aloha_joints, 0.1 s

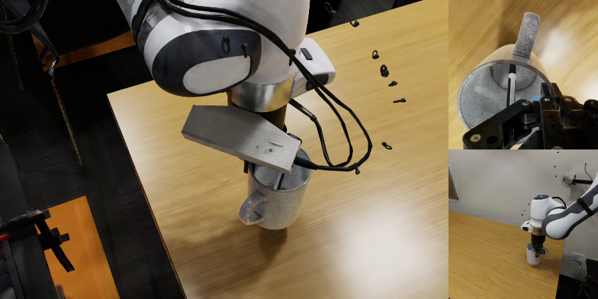R joints -7 10 2 -131 -2 140 -45, 525 -49 133, -1 0 -100, -64 77 1, 5. Camera 288 -441 798, 26 53 -81, 90 -44 0
[-0.127, 0.175, 0.032, -2.279, -0.029, 2.442, -0.784, 0.06]

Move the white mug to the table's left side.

[-0.094, 0.121, 0.112, -2.334, -0.034, 2.452, -1.088, 0.00]
